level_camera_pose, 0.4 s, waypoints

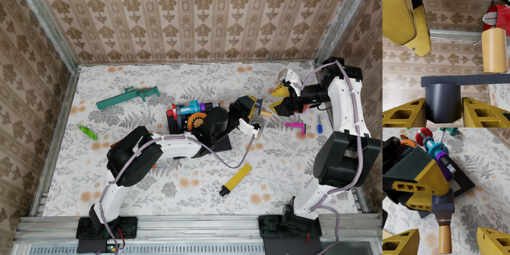R 252 721 513, -78 58 25, 34 6 94, 50. L 191 752 523, 77 1 64, 4 100 -7, 28. Camera 965, -2 87 50, 100 2 0
R563680378422558525534506594050 L548688381577501564504600493028

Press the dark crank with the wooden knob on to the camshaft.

R560682379421557523533508594050 L548688381577501564504600493000
